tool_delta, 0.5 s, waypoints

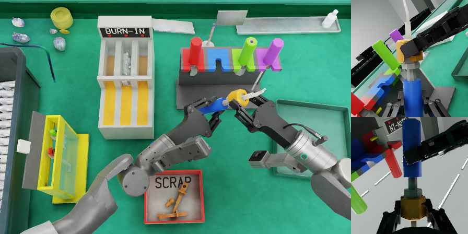R 153 589 282, -77 -11 63, -59 -26 -76, 36. L 110 647 293, 75 -3 66, 58 51 -63, 26. Camera 838, 2 93 38, 100 -2 0

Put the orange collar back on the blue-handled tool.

R503504498540501519464 L500505499541500514474
